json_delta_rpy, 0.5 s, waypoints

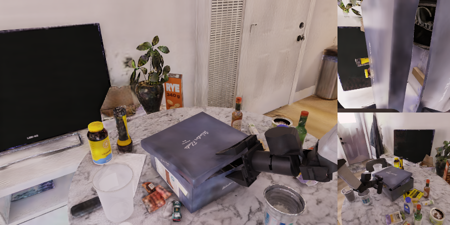R 473 121 133, 92 -2 -39, -39 0 -92, 68. Camera 181 599 586, 66 -60 -45, -69 -72 -4

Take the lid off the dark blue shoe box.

{"arm": {"position": {"x": -1.3, "y": 0.3, "z": -0.8}, "rotation": {"roll": -0.1, "pitch": 0.5, "yaw": 0.3}, "grip": 0.33}}
